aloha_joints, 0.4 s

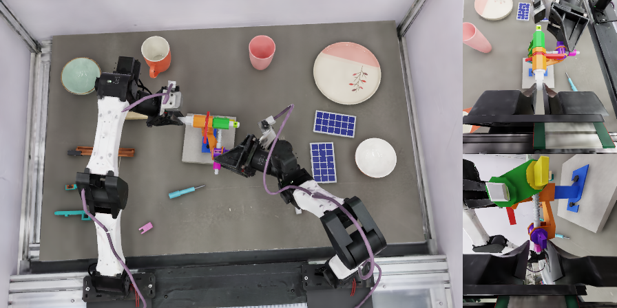R joints 28 98 41 37 -31 74, 320 1 133, 45 84 -29, -8 -29 -95, 38. L joints -9 135 138 -92 59 87, 427 109 183, -14 -84 -52, -99 14 4, 13. Camera -14 -11 1441, 26 -1 -97, -5 -100 0
[-0.161, 2.353, 2.411, -1.607, 1.021, 1.515, 0.15, 0.493, 1.704, 0.716, 0.642, -0.549, 1.292, 0.44]

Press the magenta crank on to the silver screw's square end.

[-0.161, 2.353, 2.411, -1.607, 1.021, 1.515, 0.00, 0.492, 1.699, 0.719, 0.634, -0.577, 1.289, 0.45]
